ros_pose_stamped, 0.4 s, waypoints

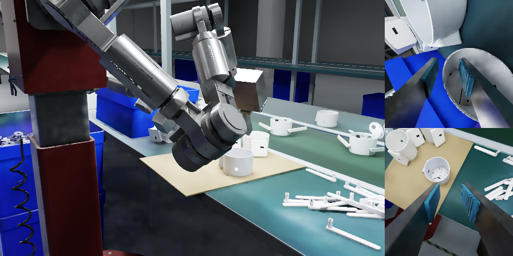R 379 -259 164, 44 24 -87, 42 -91 -4, 32. L 456 203 64, 54 59 -60, -66 -15 -74, 32. Camera -183 -924 389, 51 82 -25, 85 -53 0
right_pose: {position: {x: 0.3789, y: -0.2587, z: 0.1643}, orientation: {x: -0.945, y: -0.202, z: -0.249, w: 0.072}}
right_gripper: {position: 0.0321}
left_pose: {position: {x: 0.4561, y: 0.2033, z: 0.0640}, orientation: {x: -0.753, y: 0.483, z: -0.075, w: 0.440}}
left_gripper: {position: 0.0318}

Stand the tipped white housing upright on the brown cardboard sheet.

right_pose: {position: {x: 0.3789, y: -0.2585, z: 0.1643}, orientation: {x: -0.945, y: -0.201, z: -0.249, w: 0.072}}
right_gripper: {position: 0.0316}
left_pose: {position: {x: 0.4563, y: 0.2034, z: 0.0647}, orientation: {x: -0.752, y: 0.484, z: -0.075, w: 0.441}}
left_gripper: {position: 0.0000}
